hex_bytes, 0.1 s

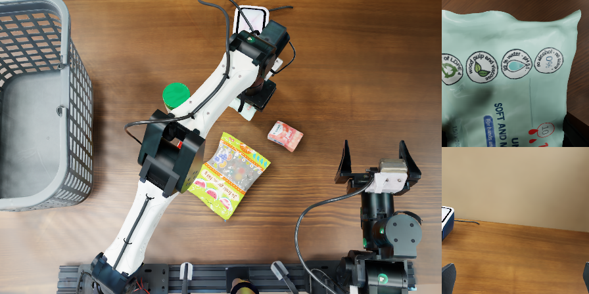R 297 704 219, 7 -1 100, 98 -17 -7, 101. L 61 846 396, 2 99 12, 81 5 -58, 65. Camera 904, -1 95 30, 100 1 0

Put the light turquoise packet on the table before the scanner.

8008008008008008000007F580B8388027E6801673
